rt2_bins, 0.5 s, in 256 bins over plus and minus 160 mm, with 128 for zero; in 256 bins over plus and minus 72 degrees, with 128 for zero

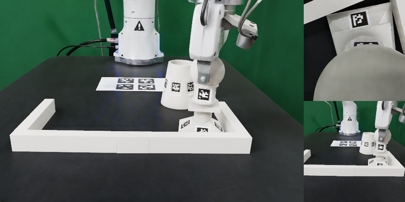R 597 98 127, -1 -1 -100, 92 -39 -1, 79. Camera 1082 -41 249, -93 8 -35, 8 100 3

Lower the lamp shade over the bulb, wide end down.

0 109 126 171 128 128 137 0
